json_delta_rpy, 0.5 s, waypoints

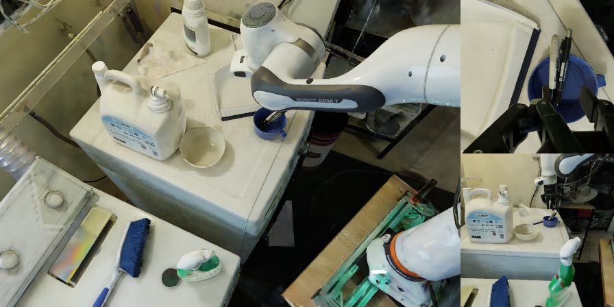R 549 2 250, -5 -23 -97, -98 19 1, 38. Camera 222 453 969, 35 -30 -89, -65 -76 0

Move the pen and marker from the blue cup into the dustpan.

{"arm": {"position": {"x": -12.6, "y": 0.7, "z": -40.6}, "rotation": {"roll": -0.1, "pitch": -0.1, "yaw": -0.1}}}
